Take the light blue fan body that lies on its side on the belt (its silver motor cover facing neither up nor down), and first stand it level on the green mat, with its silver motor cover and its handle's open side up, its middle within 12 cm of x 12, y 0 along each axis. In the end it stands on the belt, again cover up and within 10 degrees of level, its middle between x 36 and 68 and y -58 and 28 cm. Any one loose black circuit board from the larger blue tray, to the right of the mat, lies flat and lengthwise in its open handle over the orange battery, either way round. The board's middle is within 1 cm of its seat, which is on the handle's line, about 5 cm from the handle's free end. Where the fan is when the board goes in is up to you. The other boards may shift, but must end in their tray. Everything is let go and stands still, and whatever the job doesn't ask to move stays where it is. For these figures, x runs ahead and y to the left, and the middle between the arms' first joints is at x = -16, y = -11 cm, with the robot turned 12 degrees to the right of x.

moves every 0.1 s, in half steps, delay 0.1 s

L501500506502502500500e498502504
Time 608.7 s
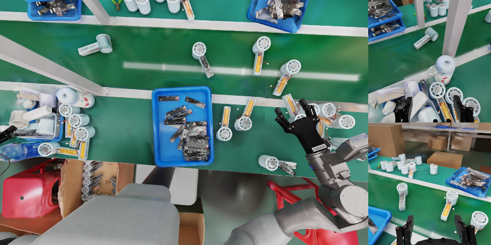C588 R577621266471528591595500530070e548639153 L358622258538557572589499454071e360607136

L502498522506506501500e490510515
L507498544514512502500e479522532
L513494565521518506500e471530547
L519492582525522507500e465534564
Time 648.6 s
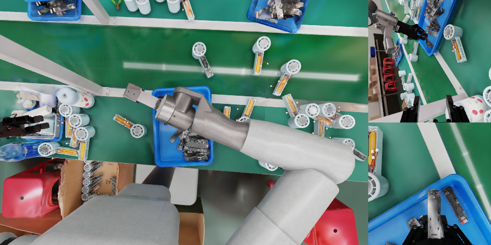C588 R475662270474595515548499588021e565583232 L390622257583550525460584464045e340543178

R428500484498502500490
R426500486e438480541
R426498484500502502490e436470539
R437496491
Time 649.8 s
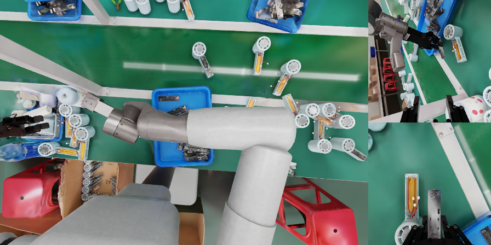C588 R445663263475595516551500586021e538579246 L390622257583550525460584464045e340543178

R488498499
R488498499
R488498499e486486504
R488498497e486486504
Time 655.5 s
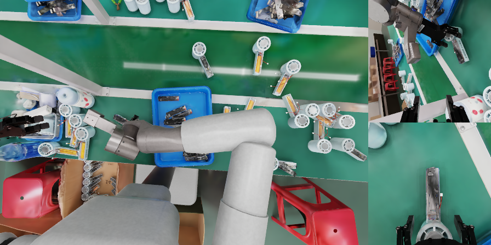C588 R441671253471594519552499586069e536588246 L390622257583550525460584464045e340543178

R515502486501500506500
R509500493
R507502493500500504500
R507502491
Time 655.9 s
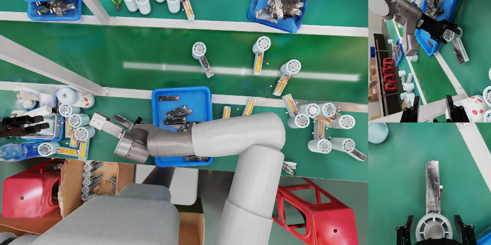C588 R443671252468593520552499586069e541591244 L390622257583550525460584464045e340543178

R511502491500500504500
R509502493503500506500
R509502491
R505504491500500502460
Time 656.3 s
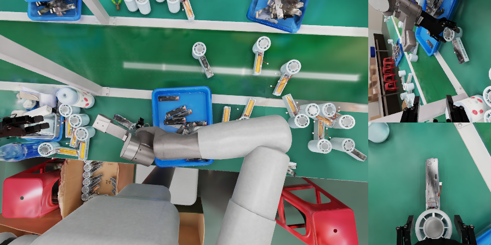C588 R445671251465591522552499586069e545591242 L390622257583550525460584464045e340543178

R500502496500500500460
R500502498500500500460
R500502498498500500460
R500502498498500500460
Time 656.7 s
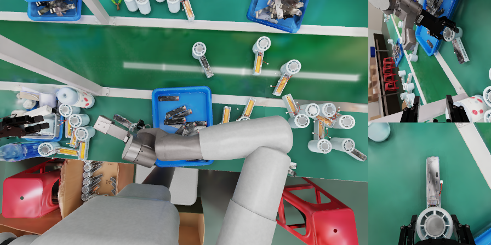C588 R445671250465591522552500586057e546592242 L390622257583550525460584464045e340543178

R500502498500500500460
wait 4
R502490498
R502476498
R500448514
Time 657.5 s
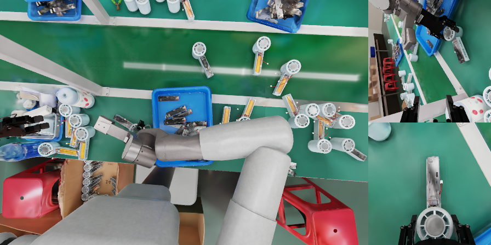C588 R446670249465591521552500586057e546591242 L390622257583550525460584464045e340543178

R500424534
R501422560
R502432574
R505456584e508482499
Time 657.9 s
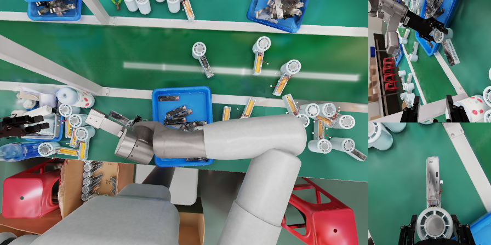C588 R446658255465591520551501586057e548585243 L390622257583550525460584464045e340543178

R505476584502504502490e502494500
R505490580
R505494580
R505494578502504502490
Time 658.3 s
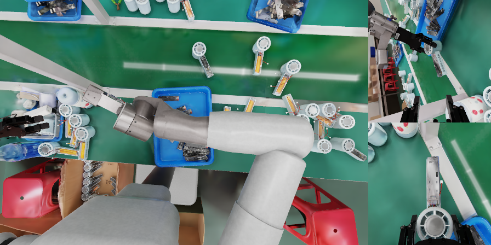C588 R447655271465591521552501586057e548582243 L390622257583550525460584464045e340543178

R505494578
R505496578e483472508
R505494578e477466511
R507492584
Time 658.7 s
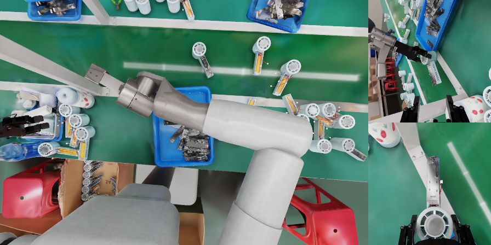C588 R448655283464591520553502585057e546581243 L390622257583550525460584464045e340543178

R505494582504504500490
R507496578
R504496576
R504504574
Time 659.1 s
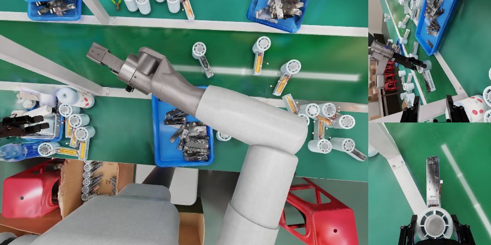C588 R450655300465591521554501584057e540578246 L390622257583550525460584464045e340543178

R504514572
R505530564
R504536556502502502490
R504528532
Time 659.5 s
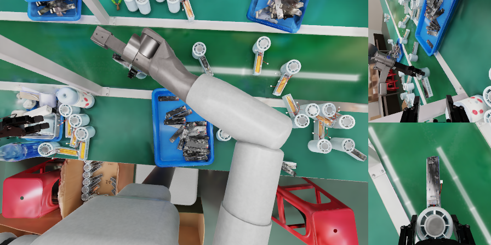C588 R451660313464591523554500584057e533578248 L390622257583550525460584464045e340543178

R503526524
R498526522
R500526522
R500514514
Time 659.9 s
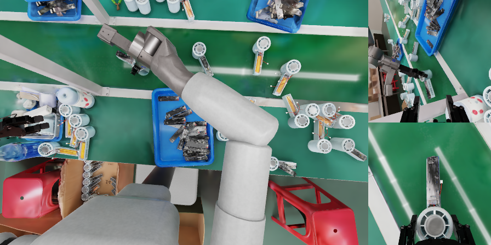C588 R451666318464590523554501584057e529581248 L390622257583550525460584464045e340543178

R499512508502502500490
R496514504
R496516502
R496510502
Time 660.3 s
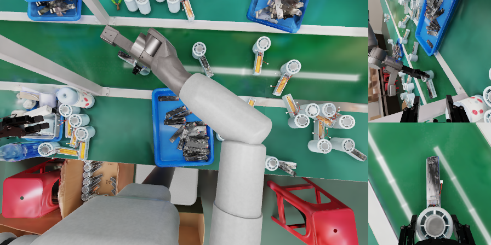C588 R451669319465591523555500583057e527583248 L390622257583550525460584464045e340543178

R498508502
R498506502
R498506504e500516498
R498506504e500518498
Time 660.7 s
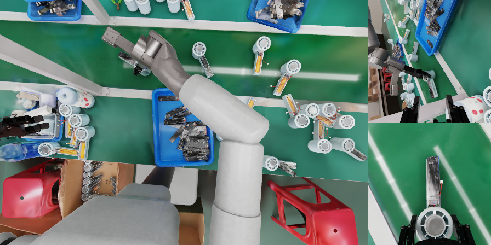C588 R451671319465591524555500583057e527584248 L390622257583550525460584464045e340543178

R496506500
R498504500
hold
hold
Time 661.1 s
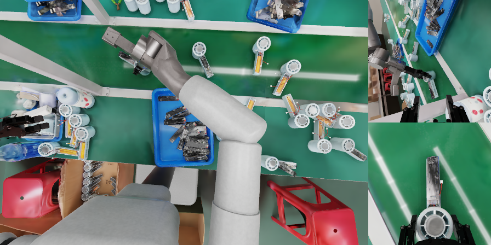C588 R451672320464590524555500583057e527586248 L390622257583550525460584464045e340543178

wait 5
R500502498500500500514
R500502498500500500514
R500502498500500500512
hold
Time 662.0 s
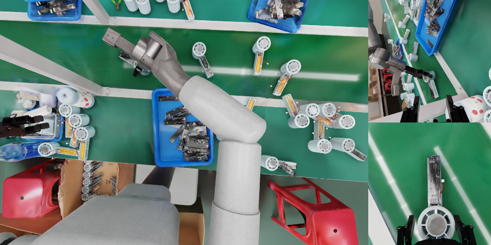C588 R451672319464590524555500583068e527587248 L390622257583550525460584464045e340543178

hold
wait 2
R504486498
R509474495
R523448487
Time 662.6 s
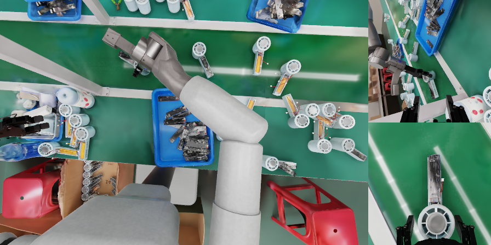C588 R452671319464590524555500583069e529586248 L390622257583550525460584464045e340543178

R534430480
R545418473
R553420468
R544438475
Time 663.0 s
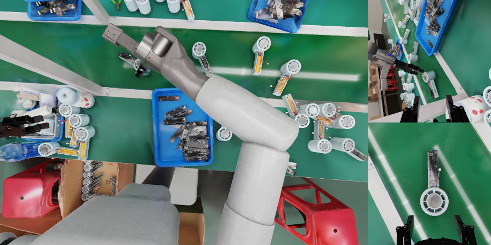C588 R459659314465591523555500583069e539579246 L390622257583550525460584464045e340543178

R532454482
R515476488
R506490497
hold
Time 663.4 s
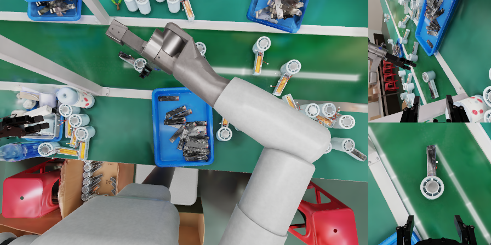C588 R465651311464590524555500583069e547575243 L390622257583550525460584464045e340543178

hold
R491504505500500502460
R481510510500500502460
R464522520503498506460
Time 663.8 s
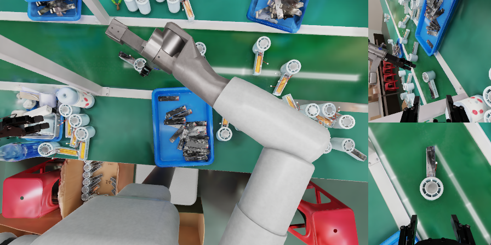C588 R464651311464590524555500583058e547575243 L390622257583550525460584464045e340543178

R451530526505498508461
R449538528503500508473
R447538530503500508489
R447538530505500508500
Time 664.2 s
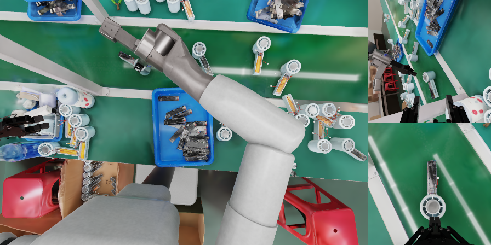C588 R454656318459587527555500584000e539580246 L390622257583550525460584464045e340543178

R445538530505500508500
R447538528503500508500
R453534525503500508500
R468524518
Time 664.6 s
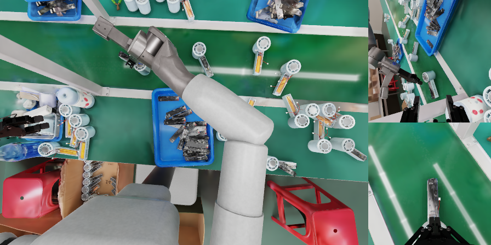C588 R444662324454583531555500584000e529585248 L390622257583550525460584464045e340543178

R475522513502500504500
R475518515e472526497
R477520511500498504500
R477514507
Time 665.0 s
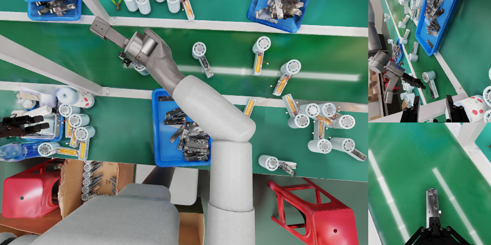C588 R439666328452581532555499584000e522589248 L390622257583550525460584464045e340543178

R485512508502500502500
R491508505
R492508503
R492508505500500502500
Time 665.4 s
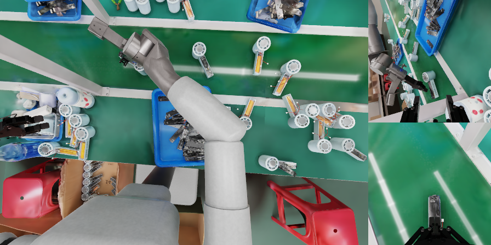C588 R436667329450580533554499584000e518592248 L390622257583550525460584464045e340543178

R490508503
R492510503
R490508503
R492506501
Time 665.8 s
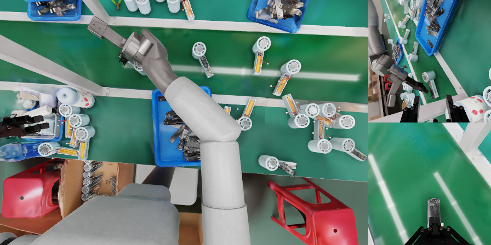C588 R434668330450580533555500584000e516592247 L390622257583550525460584464045e340543178

R496504498e502510498
R500504498e506510497
R498504496
hold
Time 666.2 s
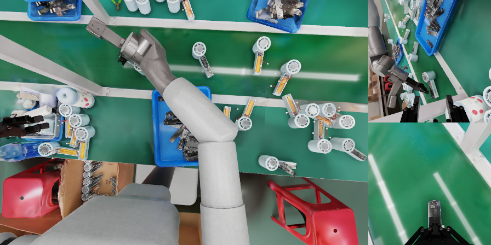C588 R433668330450580533554499584000e514594247 L390622257583550525460584464045e340543178

hold
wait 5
R500504500
R502508500
R500508500
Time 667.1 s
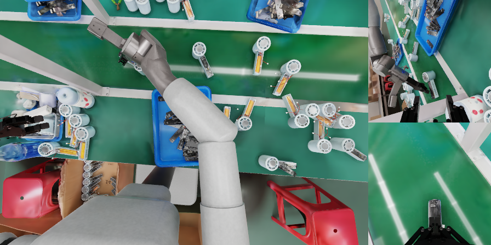C588 R434669330450580533555500584000e514594247 L390622257583550525460584464045e340543178

R500506500
R500508498
R500508498
R500506498
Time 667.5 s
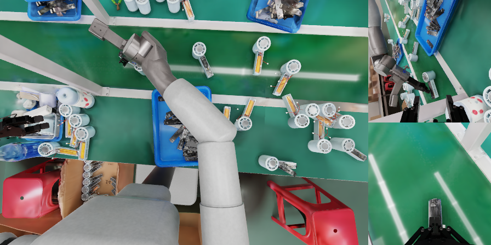C588 R434671330449580533554500584000e514595247 L390622257583550525460584464045e340543178

R502506500
R500506500
R502506500
R500506500
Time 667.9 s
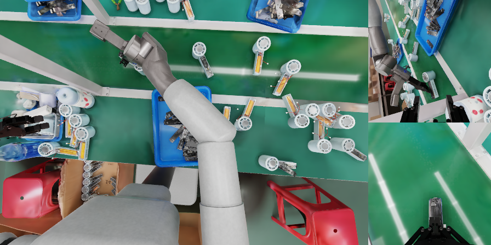C588 R434672330449580532554500584000e514595246 L390622257583550525460584464045e340543178

R500506500
R502506500e504512498
R500506500e504512498
R498506498
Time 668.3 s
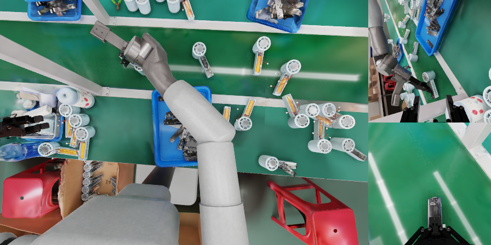C588 R434673330450580533554499584000e514596246 L390622257583550525460584464045e340543178

R500506500
R500504498
hold
hold
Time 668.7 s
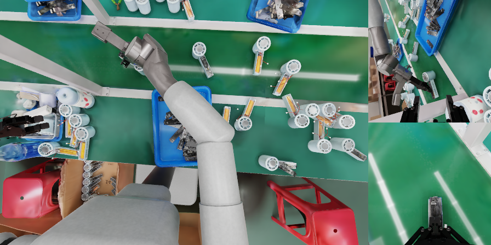C588 R434674330450580533554500584000e514597246 L390622257583550525460584464045e340543178

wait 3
R502502500
R502502498
R504502498
R504502496
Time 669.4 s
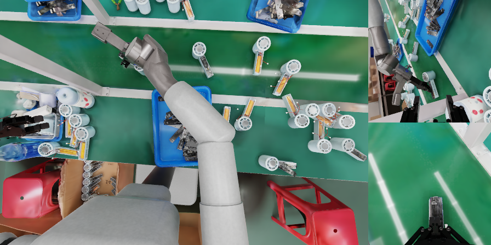C588 R434674330449580533554500584000e514597246 L390622257583550525460584464045e340543178

R504500496
R504502498
hold
hold
